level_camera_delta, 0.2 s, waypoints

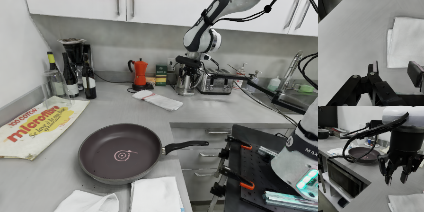R 189 307 896, -8 99 7, -81 -10 57, 49. Camera 482, 3 46 89, 100 -7 0

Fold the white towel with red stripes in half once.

R494511523500509502499
